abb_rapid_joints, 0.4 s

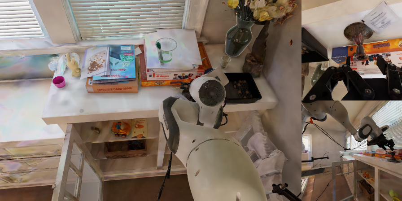R joints -22 17 -7 -110 5 173 -3, 687 -375 499, 61 -34 -72, 48 88 0, 60. Camera 229 1 1135, 56 -21 -80, -33 -94 1
MoveAbsJ [-22.0,17.1,-6.5,-109.9,5.4,173.4,-2.9], vmax, fine, tool0;
g_MoveTo 60.5;

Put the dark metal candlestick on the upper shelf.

MoveAbsJ [-24.9,23.5,-3.7,-103.4,7.0,173.8,-5.0], vmax, fine, tool0;
g_MoveTo 60.9;
